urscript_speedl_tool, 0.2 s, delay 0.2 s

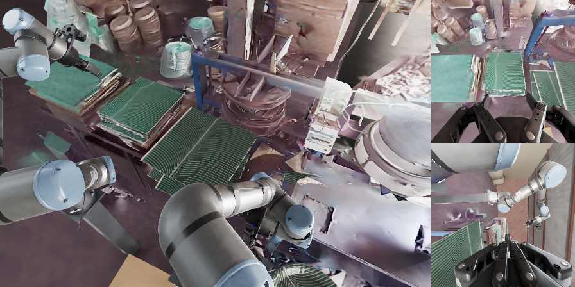R 11 813 375, -89 7 44, -6 -100 3, 2. L -498 599 826, 20 88 44, 89 2 -46, 88. Camera 1061, 0 79 61, 100 0 0

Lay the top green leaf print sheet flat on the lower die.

speedl(in_tool([0.001, -0.002, 0.000, 0.00, -0.01, 0.00]), a=5) # right
rq_move(255) # right
speedl(in_tool([0.000, 0.000, 0.000, 0.00, 0.00, 0.00]), a=5) # left
rq_move(0) # left
